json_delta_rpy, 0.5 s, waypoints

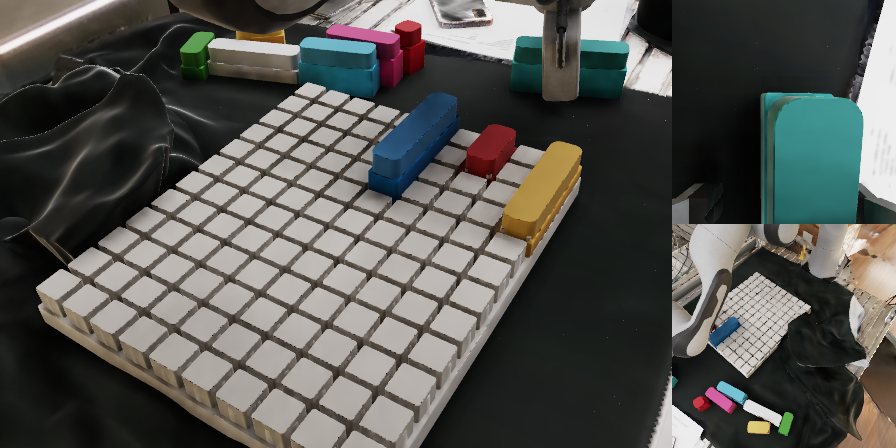R 812 -149 32, 25 -6 -97, 93 31 22, 63. Camera 73 -330 425, 62 44 -65, 53 -84 -6

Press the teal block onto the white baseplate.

{"arm": {"position": {"x": 9.2, "y": -4.2, "z": 9.3}, "rotation": {"roll": 0.5, "pitch": -1.5, "yaw": 0.0}, "grip": 0.82}}
